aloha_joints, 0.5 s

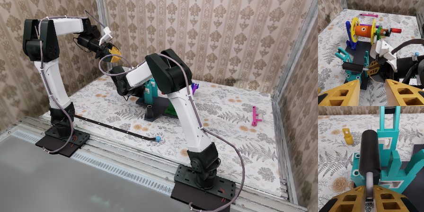R joints 65 123 86 -11 52 44, 337 105 112, 88 3 -47, 2 -100 -3, 7. L joints 8 91 85 -77 64 82, 313 202 272, 18 -88 -43, -98 -22 3, 30. Camera -405 -304 598, 76 31 -58, 38 -92 0
[0.138, 1.595, 1.478, -1.349, 1.122, 1.432, 0.32, 1.134, 2.148, 1.503, -0.200, 0.907, 0.761, 0.08]

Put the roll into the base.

[0.138, 1.595, 1.478, -1.349, 1.121, 1.432, 0.32, 1.124, 2.126, 1.482, -0.183, 0.891, 0.757, 0.00]
